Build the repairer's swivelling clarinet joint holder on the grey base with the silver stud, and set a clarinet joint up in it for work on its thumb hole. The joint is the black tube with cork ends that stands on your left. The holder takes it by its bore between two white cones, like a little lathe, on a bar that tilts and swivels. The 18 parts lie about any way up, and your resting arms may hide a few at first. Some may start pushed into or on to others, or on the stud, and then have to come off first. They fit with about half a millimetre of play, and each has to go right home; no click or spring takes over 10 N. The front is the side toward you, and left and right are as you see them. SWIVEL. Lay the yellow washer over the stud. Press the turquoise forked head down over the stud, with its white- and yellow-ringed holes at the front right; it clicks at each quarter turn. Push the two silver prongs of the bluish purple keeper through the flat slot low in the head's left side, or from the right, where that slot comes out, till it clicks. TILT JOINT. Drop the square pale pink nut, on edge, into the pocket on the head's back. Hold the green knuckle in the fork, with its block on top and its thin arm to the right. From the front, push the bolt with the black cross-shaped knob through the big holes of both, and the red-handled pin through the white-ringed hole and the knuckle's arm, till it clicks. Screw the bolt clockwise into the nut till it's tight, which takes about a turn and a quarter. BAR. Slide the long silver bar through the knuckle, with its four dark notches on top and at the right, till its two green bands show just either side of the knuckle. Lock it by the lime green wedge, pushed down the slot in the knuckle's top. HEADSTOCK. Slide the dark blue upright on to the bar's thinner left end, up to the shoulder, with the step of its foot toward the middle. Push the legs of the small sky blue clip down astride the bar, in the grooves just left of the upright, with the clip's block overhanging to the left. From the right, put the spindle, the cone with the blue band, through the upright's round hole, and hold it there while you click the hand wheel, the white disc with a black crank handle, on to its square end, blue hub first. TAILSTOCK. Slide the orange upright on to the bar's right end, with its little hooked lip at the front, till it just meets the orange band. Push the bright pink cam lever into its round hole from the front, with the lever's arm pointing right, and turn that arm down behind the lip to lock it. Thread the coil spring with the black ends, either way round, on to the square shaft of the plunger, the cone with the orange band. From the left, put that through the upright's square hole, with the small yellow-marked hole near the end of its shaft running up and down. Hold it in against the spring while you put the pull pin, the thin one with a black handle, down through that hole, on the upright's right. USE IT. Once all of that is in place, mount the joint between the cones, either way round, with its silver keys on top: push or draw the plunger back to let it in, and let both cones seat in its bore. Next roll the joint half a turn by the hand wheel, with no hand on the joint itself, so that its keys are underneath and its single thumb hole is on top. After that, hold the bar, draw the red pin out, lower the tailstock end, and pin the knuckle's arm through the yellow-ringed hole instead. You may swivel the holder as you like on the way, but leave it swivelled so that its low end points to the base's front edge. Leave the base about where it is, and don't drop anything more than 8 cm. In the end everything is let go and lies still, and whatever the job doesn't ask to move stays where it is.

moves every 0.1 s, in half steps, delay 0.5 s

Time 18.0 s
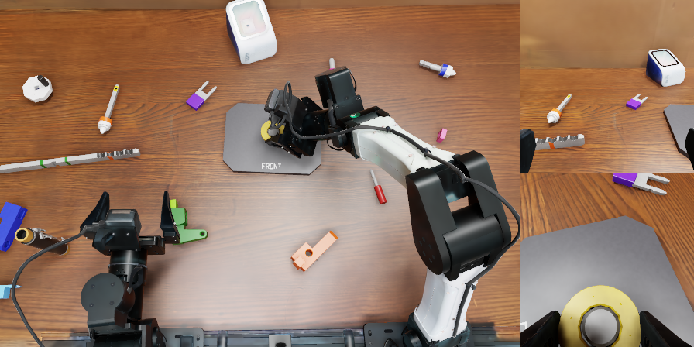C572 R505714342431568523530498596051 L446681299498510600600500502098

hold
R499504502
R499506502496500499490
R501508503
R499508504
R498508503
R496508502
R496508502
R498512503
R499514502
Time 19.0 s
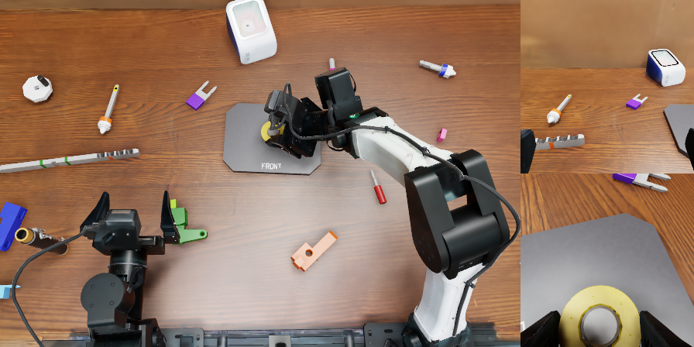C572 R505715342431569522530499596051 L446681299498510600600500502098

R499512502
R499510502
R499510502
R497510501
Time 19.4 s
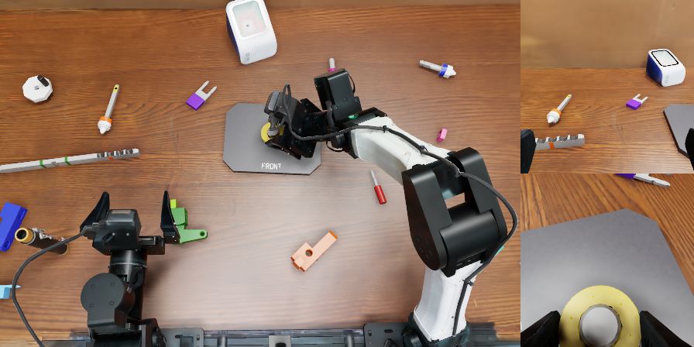C572 R505717342431569522530500596051 L446681299498510600600500502098

R497512501
R499510502
R499504502
R499504502
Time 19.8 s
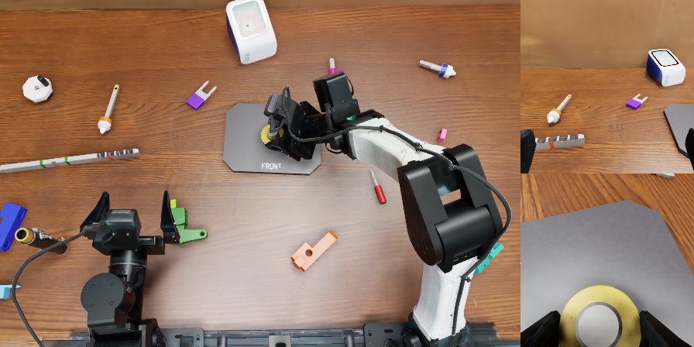C572 R505719342431569521530500596051 L446681299498510600600500502098

R497504501
R497504501
R499504502
R500504500
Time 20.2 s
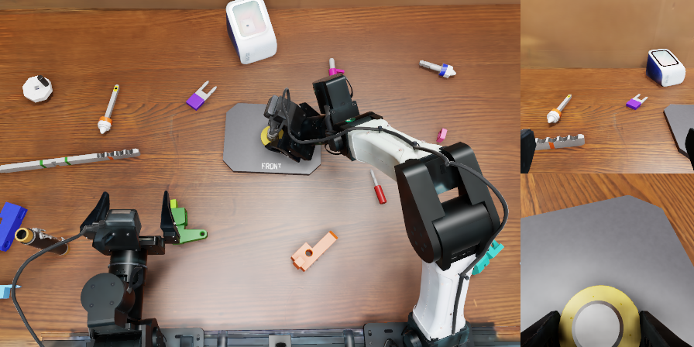C572 R505721342431569522530500596051 L446681299498510600600500502098

R500504500
R500504500
hold
R500502500500500500514
R500500500500500500511
R503500502500500500509
R507500500
R506500499
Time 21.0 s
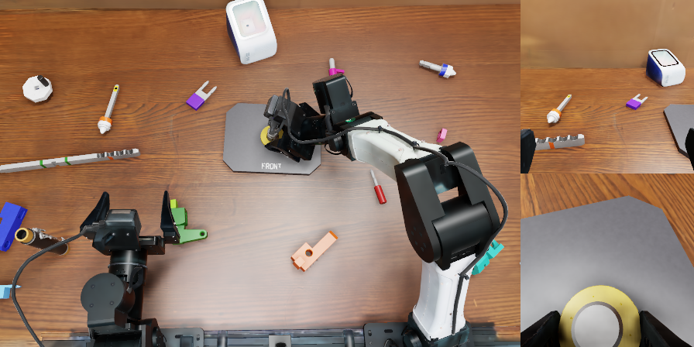C572 R505721342431569522530500596051 L446681299498510600600500502098

R506500499
R506500499
R503500499
R504500501
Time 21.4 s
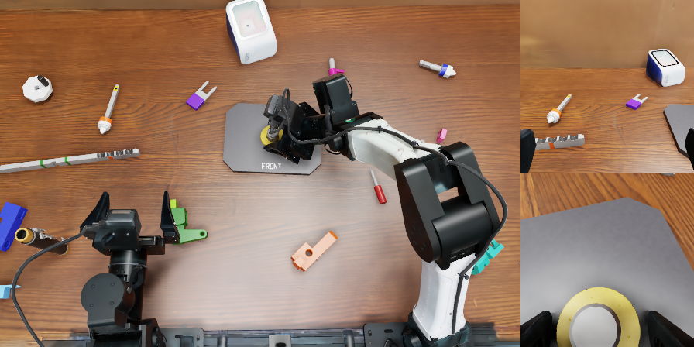C572 R504721342430568522530500596062 L446681299498510600600500502098

R504500501
R504500501
hold
hold
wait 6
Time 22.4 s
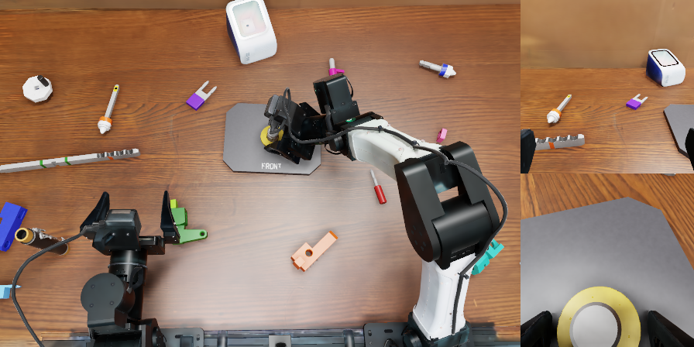C572 R505721342430568521529500596062 L446681299498510600600500502098

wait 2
R508492498
R518486495500500500500
R529474493
R535462488
R546454493498506499500
R553448497498510499500
R564444510497518498500
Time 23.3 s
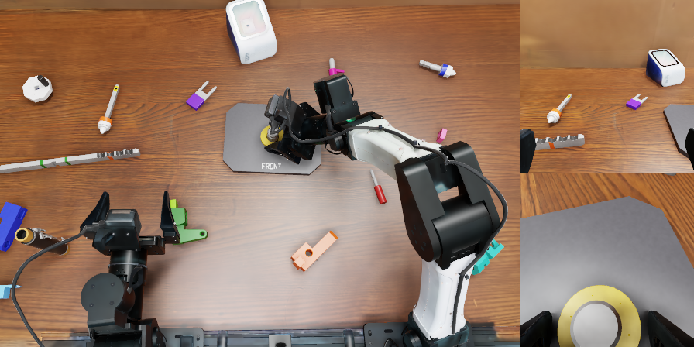C572 R505721342430568521528500596062 L446681299498510600600500502098

R570442519494526498500
R547442520498520499500
R546438524498524499500
R553434529496528499500
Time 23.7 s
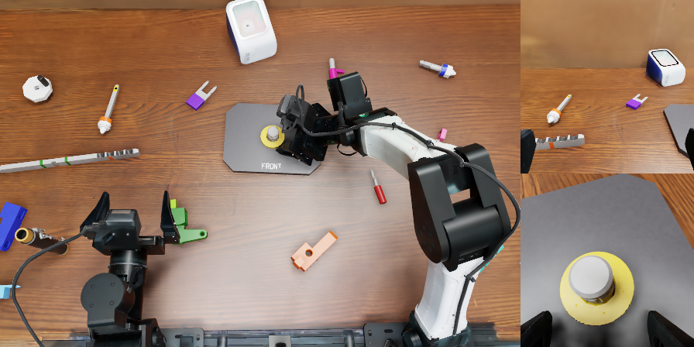C572 R513720341433572518532506595062 L446681299498510600600500502098

R543434529502524501500
R549432531502528501500
R554428525498530499500
R541428525502524501500
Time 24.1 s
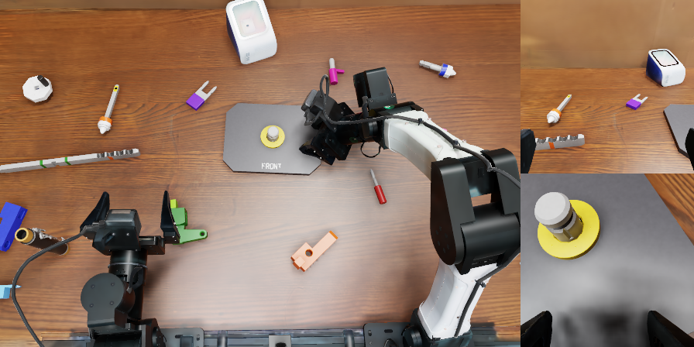C572 R525720340439577518544514589062 L446681299498510600600500502098

R548426528503528499500
R553426522500530500500
R542430519503526499500
R549428521504528498500
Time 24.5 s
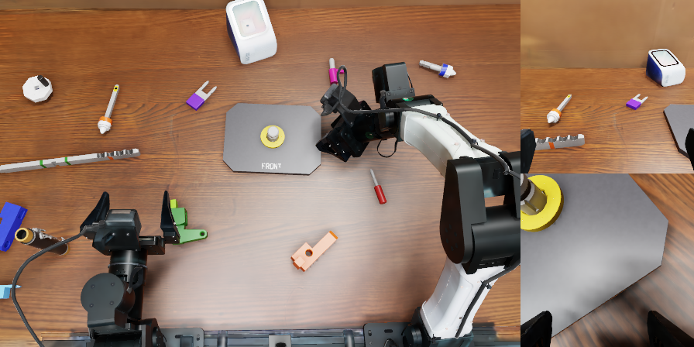C572 R535719341445582517557521580062 L446681299498510600600500502098

R554426513499530497500
R543430515503526499500
R550430515504528498500
R556432507499530497500
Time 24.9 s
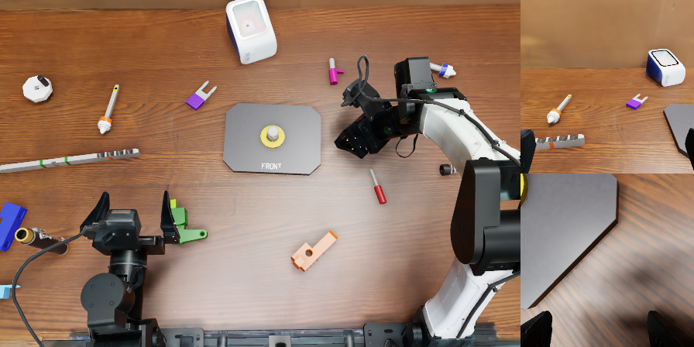C572 R546716341451586517569526568062 L446681299498510600600500502098

R543434508504526498500
R550434508505528496500
R554434498499532497500
R544438503502526497500
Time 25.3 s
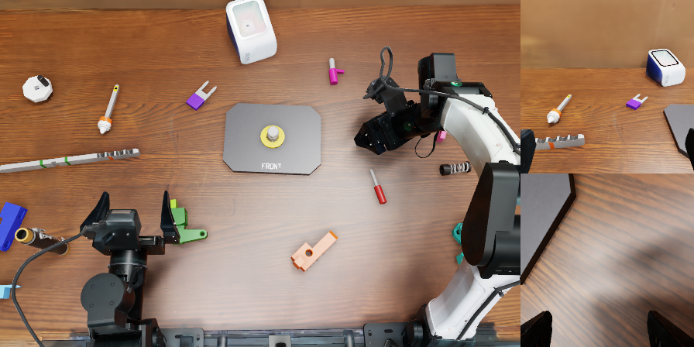C572 R555713340457589516579529554062 L446681299498510600600500502098

R549438502503528495500
R553438493499532494500
R543442498503526495500
R548444497503528495500
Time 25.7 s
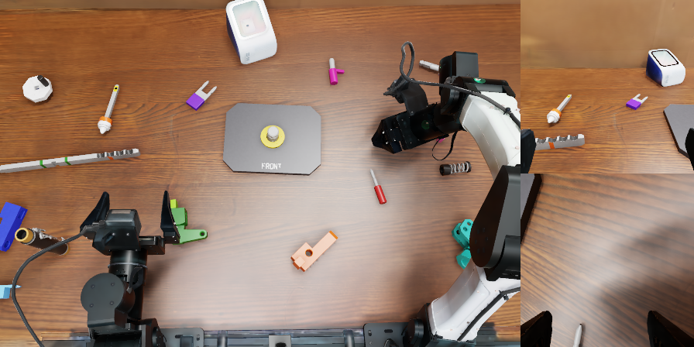C572 R565711337461591513587531539062 L446681299498510600600500502098

R552446487499532494500
R541448494503526495500
R546448493503528492500
R548450482498532492500
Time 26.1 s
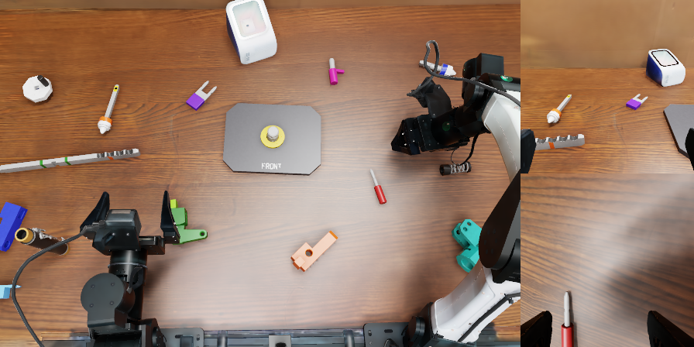C572 R574709332465593509592532521062 L446681299498510600600500502098

R562452470494538491500
R567456466492542490500
R564460464491542489500
R562464462489542488500
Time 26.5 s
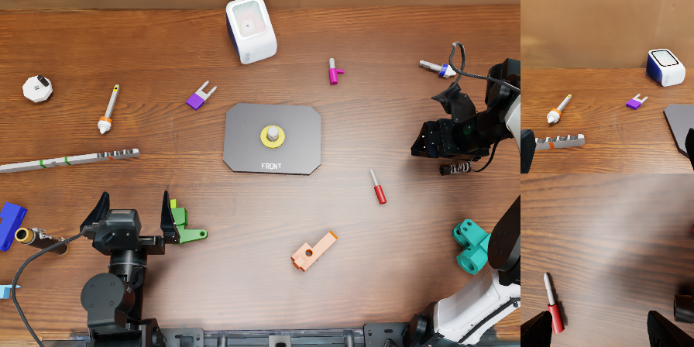C572 R582707328468595505595531504062 L446681299498510600600500502098

R560468459489542488500
R559470456489542488500
R553470451487542487500
R549472446486542488500
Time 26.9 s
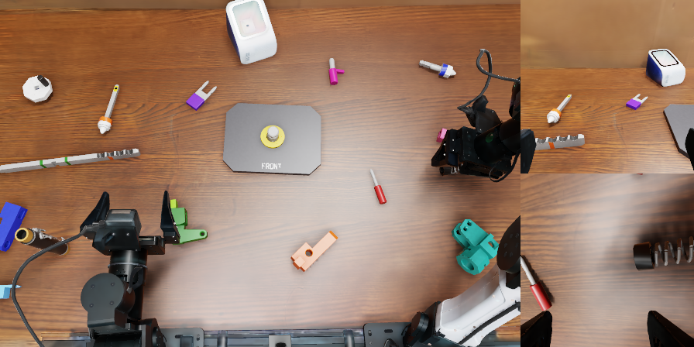C572 R592706319471596498594528482062 L446681299498510600600500502098

R545474441485542487500
R541476441485540487500
R524478458491528489500
R517478461492524490500
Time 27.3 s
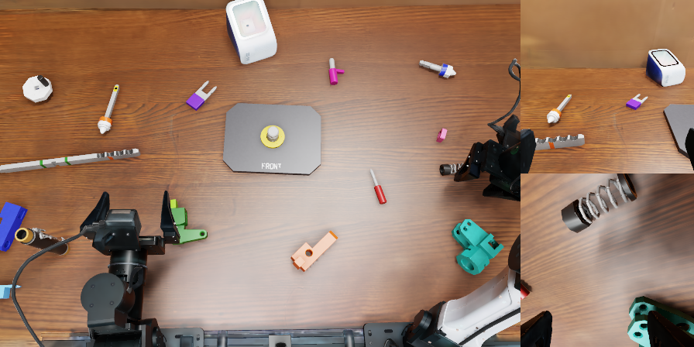C572 R602706309472595490588522458062 L446681299498510600600500502098

R513478463492522490500
R513478463491522492500
R511480469494520491500
R510482475497516491500
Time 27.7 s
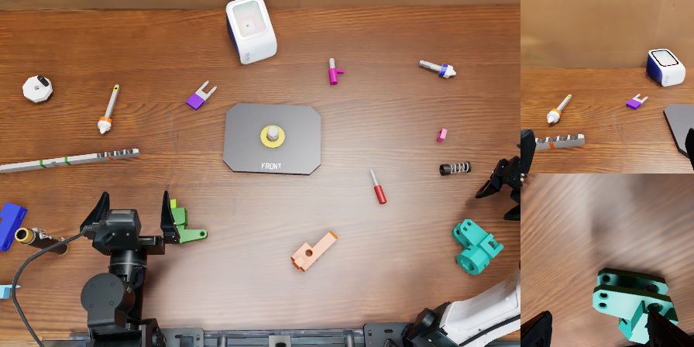C572 R609705299471594483577512438062 L446681299498510600600500502098

R506482480498514492500
R502482482498512492500
R501482484500510493500
R501482484500510493500
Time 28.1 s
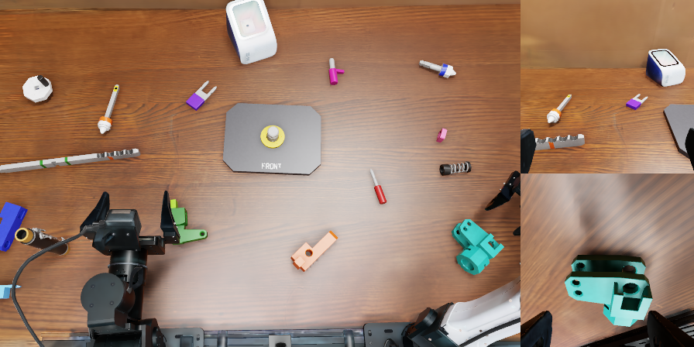C572 R612704293470593478570506429062 L446681299498510600600500502098

R502482482500510493500
R501482488501508491500
R499484494503506492500
R498484499506504492500
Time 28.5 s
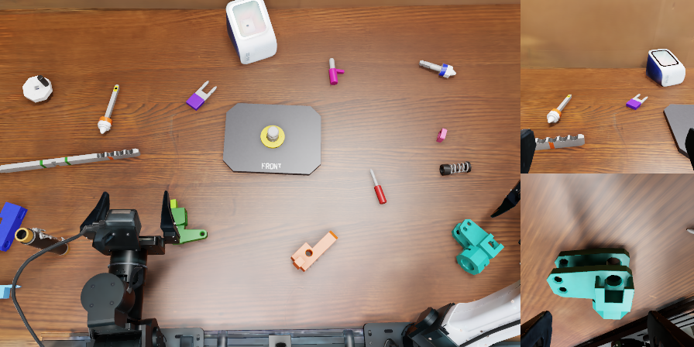C572 R614704289469592476565502424062 L446681299498510600600500502098

R497484501507502493500
R497484501507502493500
R496482502507502493500
R498486503506502495500
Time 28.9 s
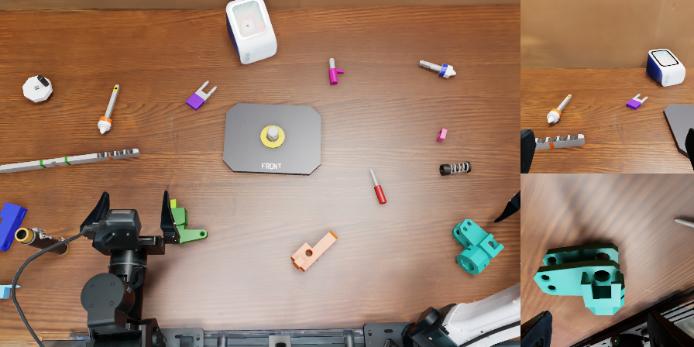C572 R615704287469591474562499422062 L446681299498510600600500502098

R498492503
hold
hold
hold
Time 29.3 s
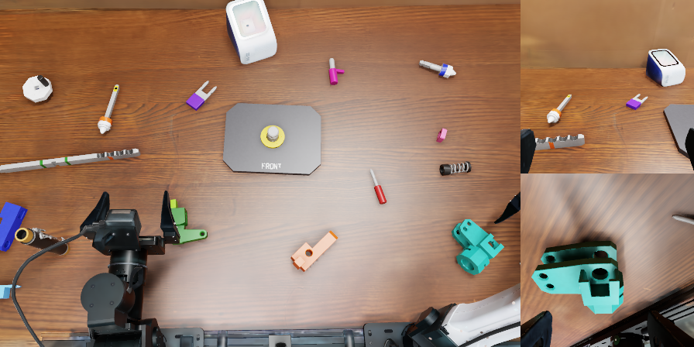C572 R615703286469592475561499421062 L446681299498510600600500502098

R499500504
hold
R493520500501494498500
R487538498501488498500
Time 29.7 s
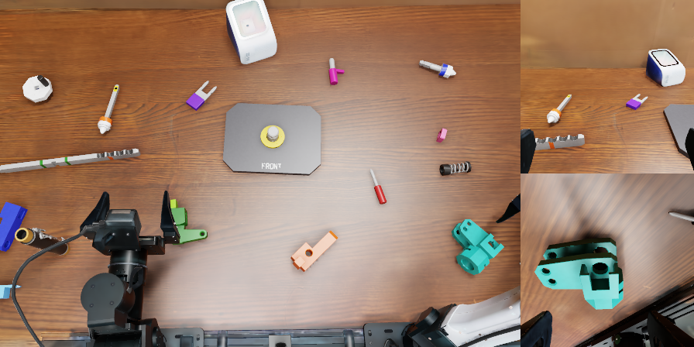C572 R614701286471593476561499420062 L446681299498510600600500502098

R481542492499486502500
R485526494498488503500
R490522493499490502500
R495522494500492500500
R491524492497492501500
R493518493497494501500
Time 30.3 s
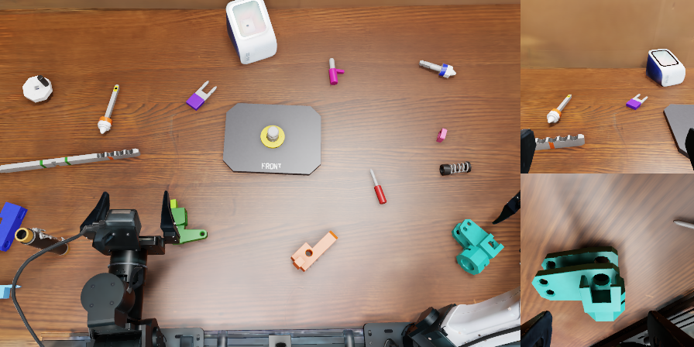C572 R614705286472593477561499421062 L446681299498510600600500502098

R495518494498494499500
R495516494
R495516494497494501500
R495514494498494499500
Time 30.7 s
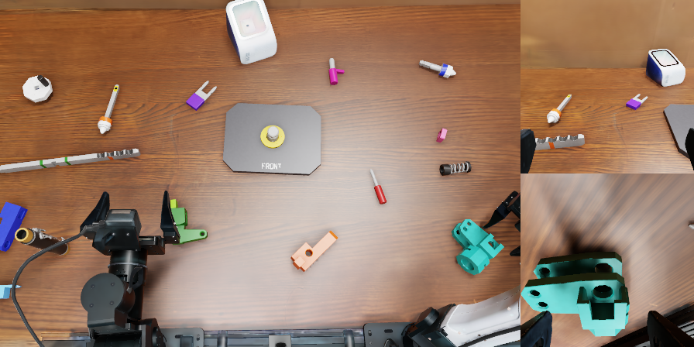C572 R612710285472593477563499422062 L446681299498510600600500502098

R498510496
R498506496
hold
hold
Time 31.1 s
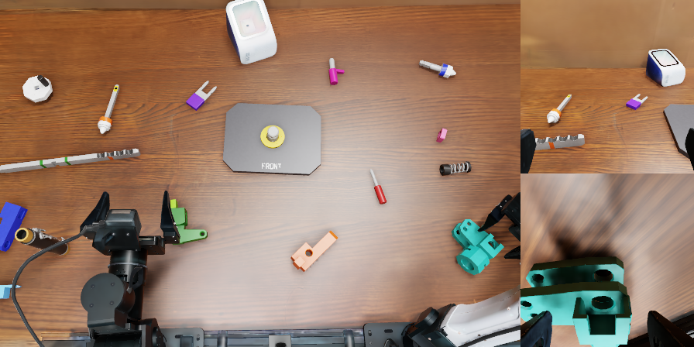C572 R611713284472593476563499422062 L446681299498510600600500502098

R500500500500494500460
R500500500500494500460
R501500498500496500460
R500500500500496500466
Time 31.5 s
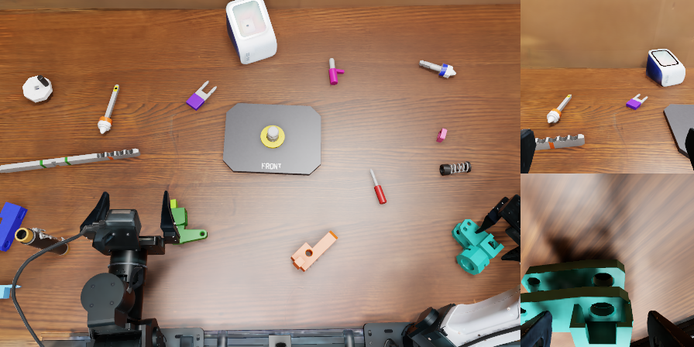C572 R610714284472593476563499423062 L446681299498510600600500502098

R500500500500498500466
R501500498498498499466
hold
hold
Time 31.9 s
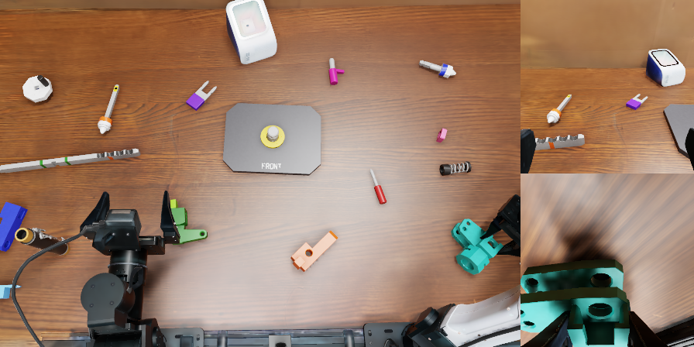C572 R610714284472593476564499423034 L446681299498510600600500502098

hold
hold
R502488501
R501478503
